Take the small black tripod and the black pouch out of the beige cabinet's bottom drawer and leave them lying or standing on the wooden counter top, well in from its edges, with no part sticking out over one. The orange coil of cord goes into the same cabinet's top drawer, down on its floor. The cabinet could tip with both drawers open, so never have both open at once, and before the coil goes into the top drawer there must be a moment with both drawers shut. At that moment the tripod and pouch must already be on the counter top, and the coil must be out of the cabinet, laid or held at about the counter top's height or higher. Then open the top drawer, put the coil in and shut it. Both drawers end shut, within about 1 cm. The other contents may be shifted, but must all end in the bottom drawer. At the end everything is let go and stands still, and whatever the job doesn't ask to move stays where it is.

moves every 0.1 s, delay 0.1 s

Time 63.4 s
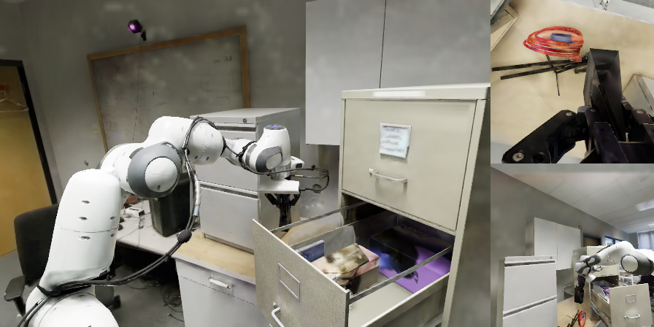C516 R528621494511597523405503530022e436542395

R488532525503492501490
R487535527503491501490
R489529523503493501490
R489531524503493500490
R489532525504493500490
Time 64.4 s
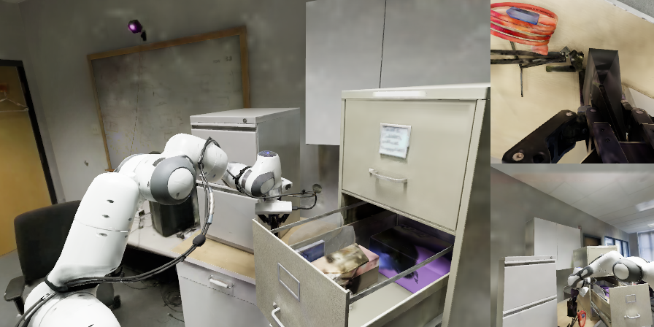C516 R520646508507597524401504514022e441551405

R494529525504494501490
R495531525504494501490
R495533525503495501490
R495537527503494501490
R496531524503495500490
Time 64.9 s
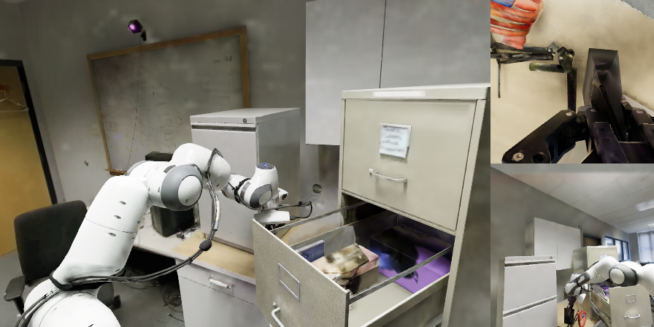C516 R516661515505597524400504506022e443558411

R498534522504496500490
R499537519504497500490
R499541518503497501490
R501531515503498501490
R502531513503498501490
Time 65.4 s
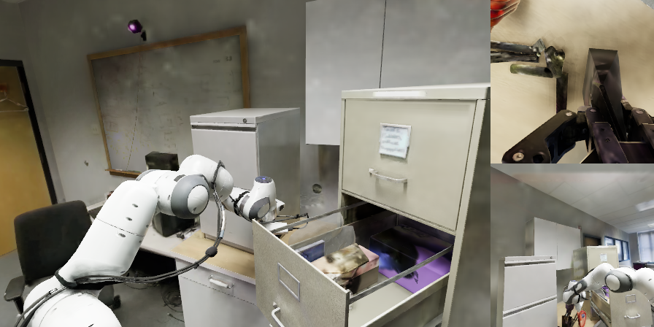C516 R514674519505597525400504503022e445565415

R503531511504499501490
R503528509504499501490
R503524508504500501490
R503514507503500501490
R502508506503500502490
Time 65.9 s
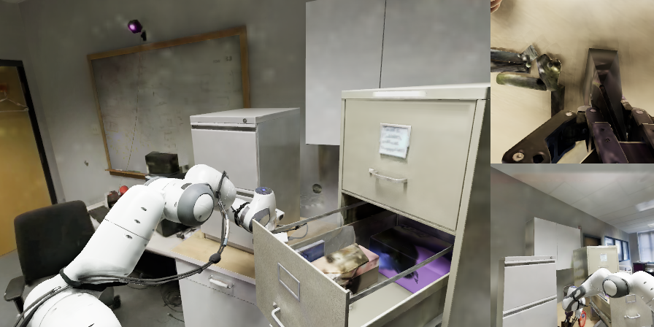C516 R515682520506597525400505502022e447570418

R501508505503500502526
R501507504503500502526
R501507504502500502526
R501505504503500502518
R501491501503500502509
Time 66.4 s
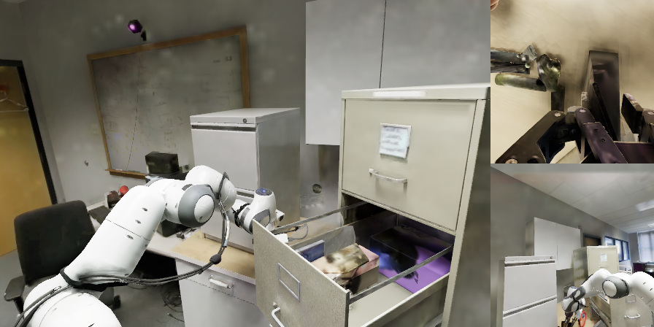C516 R515684520505596526400505502047e447571418

R501477496
R500465492
R497456488
R493452484
R489452479499499503500
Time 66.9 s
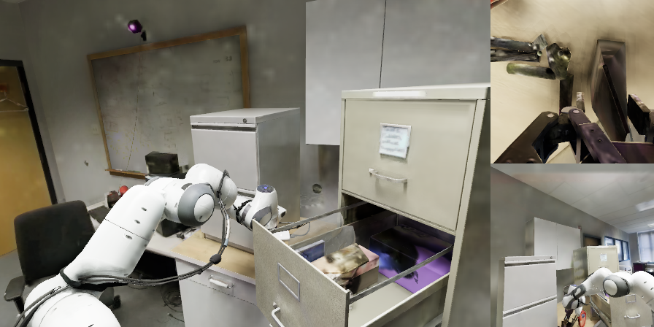C516 R518676522507595529400506503048e447568416

R487448477498499503500
R487444477498499503500
R487441478498499503500
R488440478498499502500
R488457479498500502500
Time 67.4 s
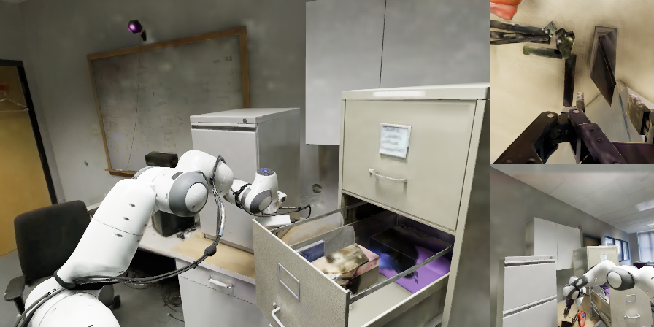C516 R517655520506595530400505502048e444559411

R489475480497500502500
R490490481497500502500
R492499483497500502500
R493500484497501502500
R493498486
